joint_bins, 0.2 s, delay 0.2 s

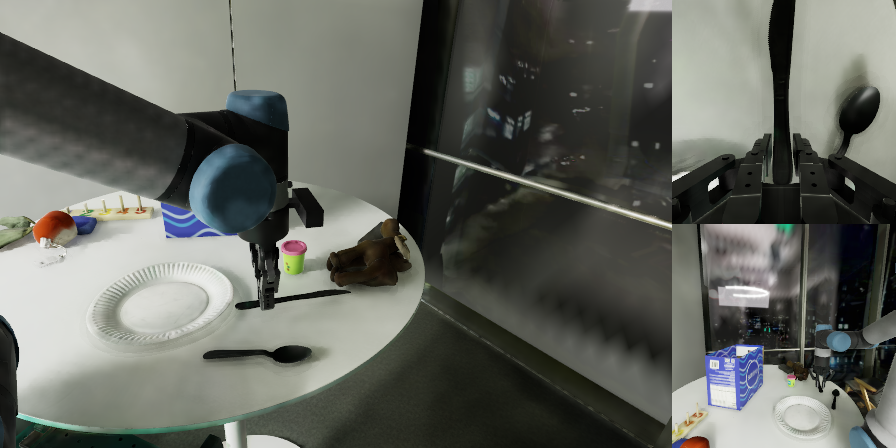R joints -212 -100 129 -120 -90 17, 384 -83 62, 0 0 -100, -75 -66 0, 19. Camera -57 -370 438, 84 33 -43, 39 -92 5

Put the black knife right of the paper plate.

128 132 132 120 128 128 1
